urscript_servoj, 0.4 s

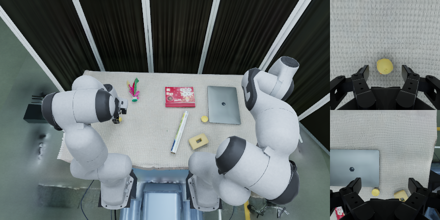R joints -12 -26 -21 -141 -10 116 20, 337 -488 309, 0 1 -100, -100 3 0, 85. L joints 1 6 4 -159 -2 164 52, 383 286 49, 0 0 -100, -100 0 0, 60. Camera -199 -20 1205, 49 0 -87, 2 -100 1
servoj([-0.2136, -0.4564, -0.3688, -2.4626, -0.1701, 2.0247, 0.3405]) # right
rq_move(0) # right
servoj([0.0103, 0.1061, 0.0749, -2.7670, -0.0358, 2.8710, 0.9005]) # left
rq_move(76) # left

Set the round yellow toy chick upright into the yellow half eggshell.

servoj([0.0127, 0.1539, 0.0683, -2.7578, -0.0563, 2.9112, 0.9165]) # left
rq_move(87) # left
